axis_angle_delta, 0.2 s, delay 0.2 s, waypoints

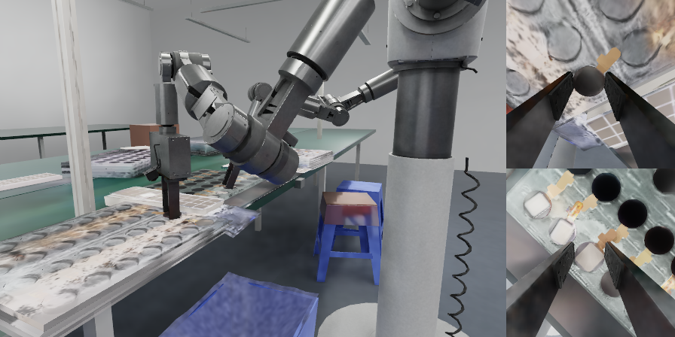R 547 83 28, 27 28 -92, 70 -71 -1, 39. L 504 414 40, 1 0 -100, 82 -57 1, 39. Camera 30 966 266, 43 -88 -18, -90 -43 -1

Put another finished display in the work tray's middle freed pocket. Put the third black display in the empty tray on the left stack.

right position: 0.0 -0.1 -0.6; rotation: -0.79 0.00 -0.61 0.6; gripper: 3.4
left position: 0.0 0.1 -0.5; rotation: 0.92 0.13 0.38 0.2; gripper: 3.4
